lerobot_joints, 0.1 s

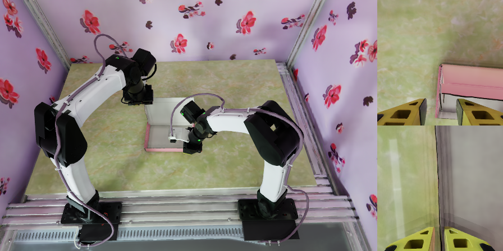R joints 41 104 60 -30 -18 -42, 240 -23 26, -2 41 -91, 100 -5 -4, 6. L joints -29 105 99 -69 -9 -30, 363 134 178, 29 1 -96, 4 -100 0, 28. Camera -181 -34 848, 54 0 -84, -2 -100 -1
{"right_j1.pos": 41.4, "right_j2.pos": 104.0, "right_j3.pos": 60.0, "right_j4.pos": -30.1, "right_j5.pos": -17.9, "right_j6.pos": -42.1, "right_grip.pos": 7, "left_j1.pos": -28.7, "left_j2.pos": 104.6, "left_j3.pos": 98.6, "left_j4.pos": -68.7, "left_j5.pos": -8.6, "left_j6.pos": -29.7, "left_grip.pos": 30}

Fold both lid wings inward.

{"right_j1.pos": 41.4, "right_j2.pos": 104.0, "right_j3.pos": 60.0, "right_j4.pos": -30.1, "right_j5.pos": -17.9, "right_j6.pos": -42.1, "right_grip.pos": 7, "left_j1.pos": -28.7, "left_j2.pos": 104.6, "left_j3.pos": 98.6, "left_j4.pos": -68.7, "left_j5.pos": -8.6, "left_j6.pos": -29.7, "left_grip.pos": 15}
